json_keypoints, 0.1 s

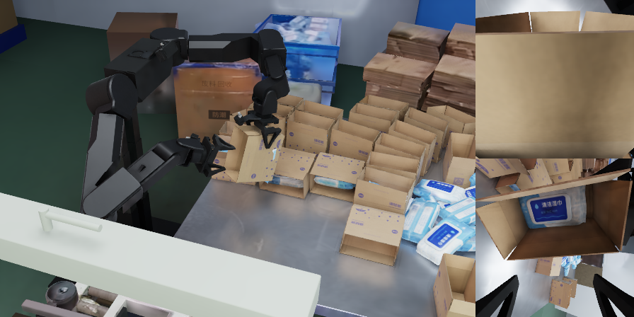R 339 -104 256, 68 62 -39, 33 21 92, 80. L 411 33 259, -2 -13 -99, -75 65 -7, 88. Camera 866 -1466 1253, -28 78 -56, 94 34 0
{"right": {"points": [258.0, -179.3, 302.8, 323.0, -114.9, 210.5, 356.0, -93.9, 302.3]}, "left": {"points": [413.1, 47.8, 378.4, 369.9, 67.9, 255.8, 451.2, -2.8, 263.1]}}

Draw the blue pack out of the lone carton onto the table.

{"right": {"points": [260.5, -147.3, 300.7, 329.0, -79.4, 213.4, 353.1, -56.2, 308.1]}, "left": {"points": [442.9, 30.8, 387.1, 403.7, 65.2, 267.5, 476.5, -6.9, 266.8]}}
